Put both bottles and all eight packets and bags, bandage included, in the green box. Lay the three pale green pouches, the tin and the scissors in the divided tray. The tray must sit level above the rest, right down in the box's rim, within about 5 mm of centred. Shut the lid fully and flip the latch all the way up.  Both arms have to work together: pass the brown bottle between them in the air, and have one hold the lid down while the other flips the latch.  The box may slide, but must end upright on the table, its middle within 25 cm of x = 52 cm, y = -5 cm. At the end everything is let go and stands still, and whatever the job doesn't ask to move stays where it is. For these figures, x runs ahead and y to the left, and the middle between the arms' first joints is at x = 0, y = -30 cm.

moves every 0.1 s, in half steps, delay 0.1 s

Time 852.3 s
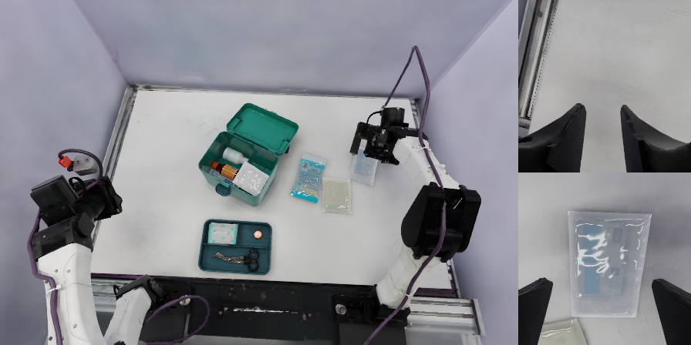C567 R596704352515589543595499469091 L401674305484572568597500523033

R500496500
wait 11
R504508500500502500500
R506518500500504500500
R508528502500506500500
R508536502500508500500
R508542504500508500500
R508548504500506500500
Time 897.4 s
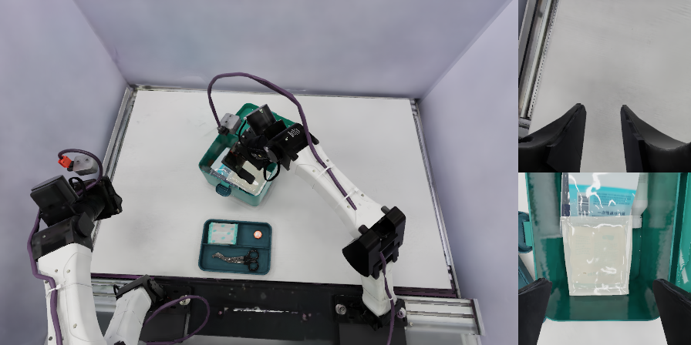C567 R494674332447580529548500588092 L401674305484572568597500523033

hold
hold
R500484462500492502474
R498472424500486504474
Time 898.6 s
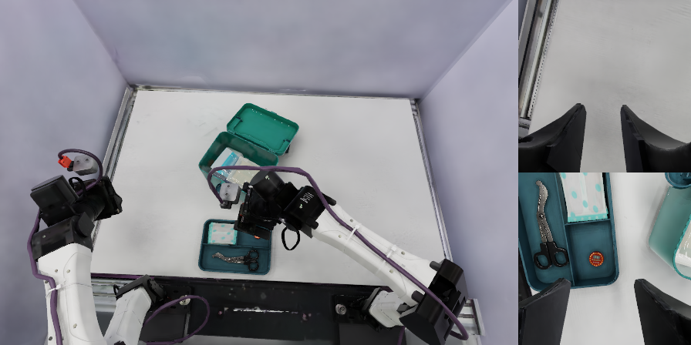C567 R497679288441580508517503599058 L401674305484572568597500523033

R475542453507486518500
R476534465509490518500
R476520473507492518500
R479514477507492516500
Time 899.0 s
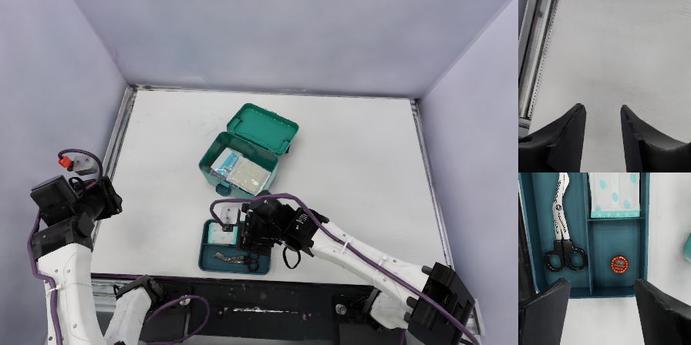C567 R497690281440580504510503599058 L401674305484572568597500523033

R481508479507494514500
R483508479505496514500
R485506481505496512500
R487502483503496512500
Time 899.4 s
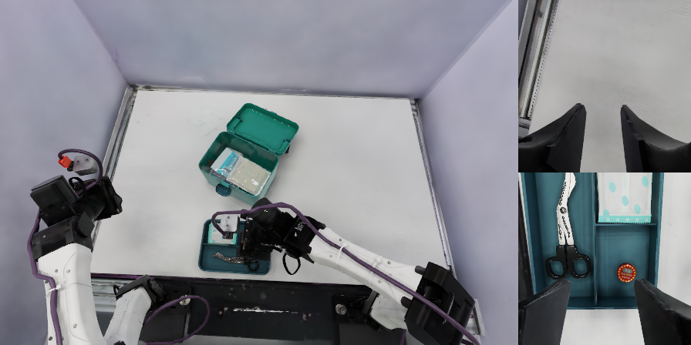C567 R496695278438578504508502600058 L401674305484572568597500523033

R489494487503498510500
R489490489503498510500
R491490488502498508500
R493490488502498508500
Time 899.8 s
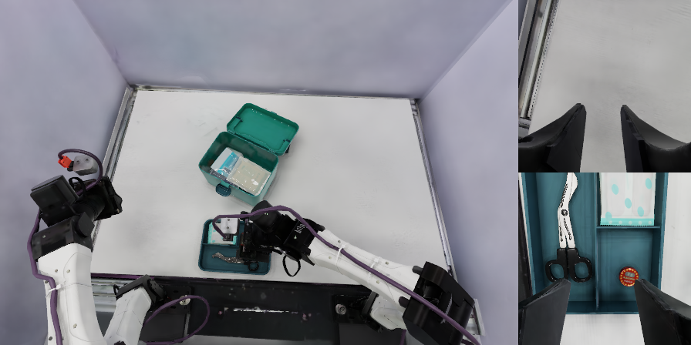C567 R495696278437578504508501600058 L401674305484572568597500523033

R495492488500498508500
R495492486500498506500
R495490488500498506500
R494490492
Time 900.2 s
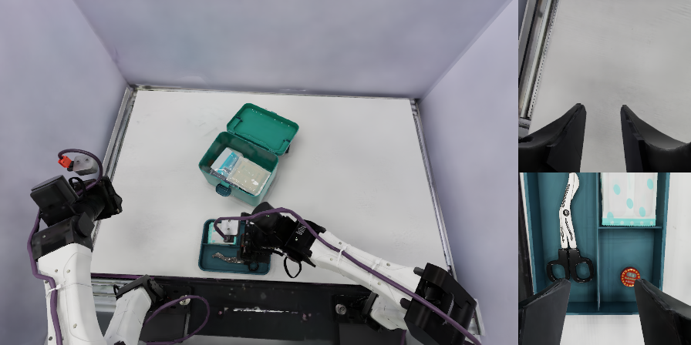C567 R495696277436577504507500600058 L401674305484572568597500523033

R496494496
hold
hold
R500504498
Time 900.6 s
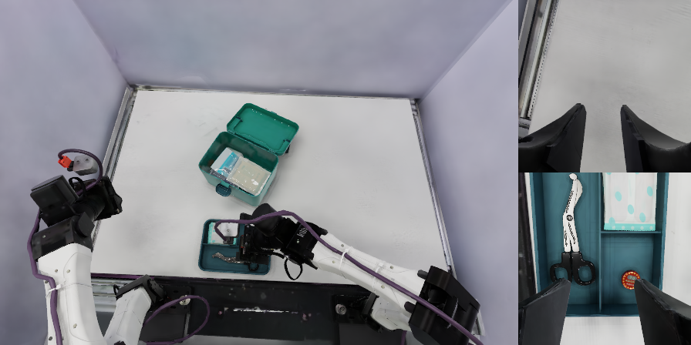C567 R494694277434575505507500600058 L401674305484572568597500523033

hold
hold
hold
hold
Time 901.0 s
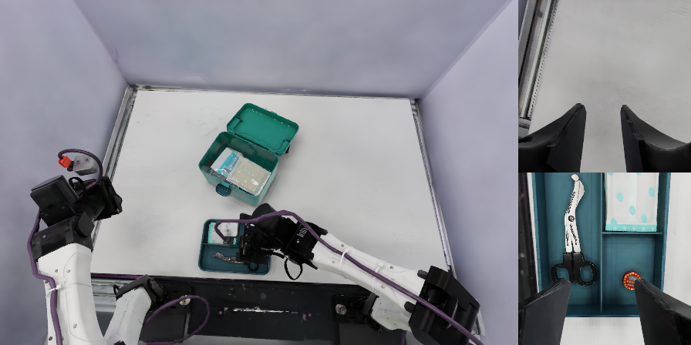C567 R494694276434575504507500600058 L401674305484572568597500523033

R502504500
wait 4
R486518501500500500462
R472534500500498500462
R458550498500498498472
R452558497
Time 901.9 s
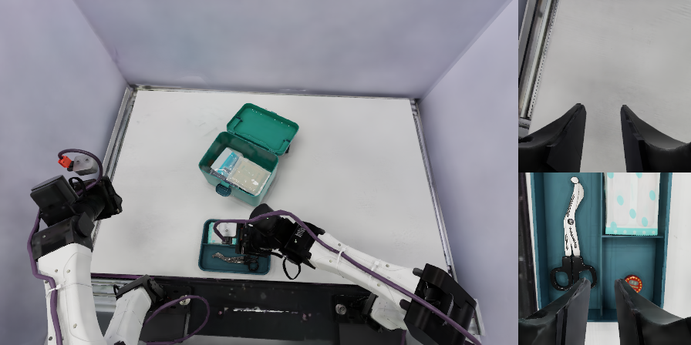C567 R492698276434575503505501600020 L401674305484572568597500523033

R460552500
R469542510504502504500
R479532515506502506500
R489534513506502504500
